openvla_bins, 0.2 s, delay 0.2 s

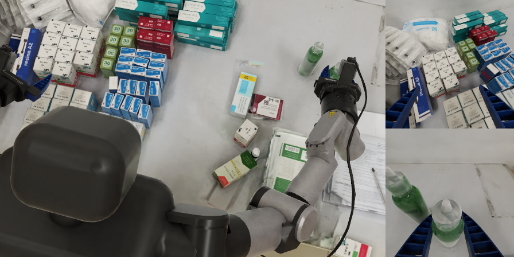R 409 -162 1332, 20 -64 74, 97 22 -7, 43. L -416 -156 1205, 42 -50 76, 85 51 -14, 102. Camera 1338, 0 -29 -96

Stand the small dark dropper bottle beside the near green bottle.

129 128 128 129 128 127 162 128 128 128 128 128 128 255
